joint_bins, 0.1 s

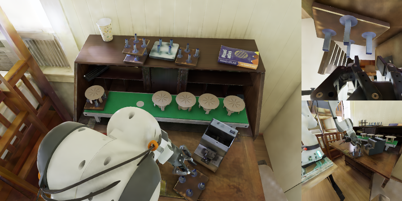R joints -60 14 28 -143 -81 123 149, 297 -371 67, -33 -71 -62, 91 -41 -2, 40. Camera -18 -202 947, 64 -1 -77, -6 -100 -4

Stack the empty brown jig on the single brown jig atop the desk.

128 130 127 129 126 128 129 118
